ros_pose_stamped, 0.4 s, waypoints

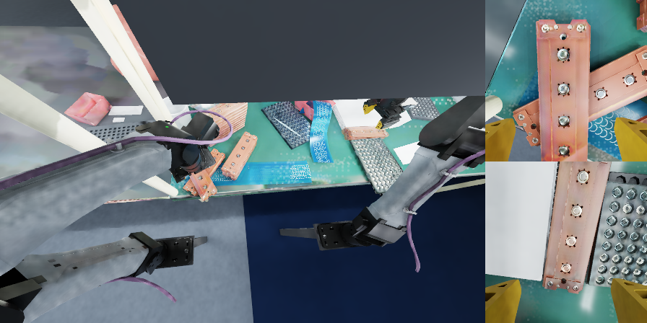R 413 -528 112, 2 -22 -98, -99 -16 1, 68. L 253 198 92, 27 16 -95, 48 -88 -1, 77. Camera 44 71 557, 42 -8 -90, -8 -100 5
right_pose: {position: {x: 0.4132, y: -0.5277, z: 0.1125}, orientation: {x: 0.758, y: -0.643, z: 0.079, w: 0.075}}
right_gripper: {position: 0.0683}
left_pose: {position: {x: 0.2530, y: 0.1976, z: 0.0920}, orientation: {x: -0.957, y: -0.243, z: -0.150, w: 0.044}}
left_gripper: {position: 0.0767}

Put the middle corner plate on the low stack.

right_pose: {position: {x: 0.4083, y: -0.5511, z: 0.0966}, orientation: {x: 0.708, y: -0.695, z: 0.082, w: 0.091}}
right_gripper: {position: 0.0693}
left_pose: {position: {x: 0.2528, y: 0.1977, z: 0.0919}, orientation: {x: -0.957, y: -0.243, z: -0.150, w: 0.044}}
left_gripper: {position: 0.0762}
